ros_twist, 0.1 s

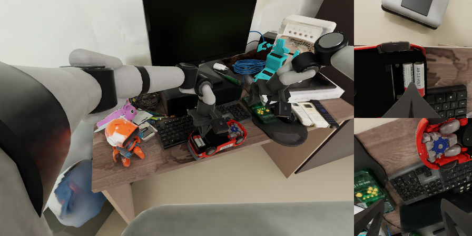R 544 -240 159, 20 18 -96, -1 98 18, 69. L 460 -29 92, -28 6 -96, -32 94 15, 0. Base. Camera 63 61 586, 70 0 -71, -2 -100 -1

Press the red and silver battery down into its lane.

right_twist: {linear: {x: 0.000, y: 0.000, z: 0.000}, angular: {x: 0.00, y: 0.00, z: 0.00}}
right_gripper: {position: 0.070}
left_twist: {linear: {x: -0.008, y: 0.014, z: -0.039}, angular: {x: 0.00, y: 0.00, z: 0.00}}
left_gripper: {position: 0.000}
cmd_vel: {linear: {x: 0.000, y: 0.000}, angular: {z: 0.00}}
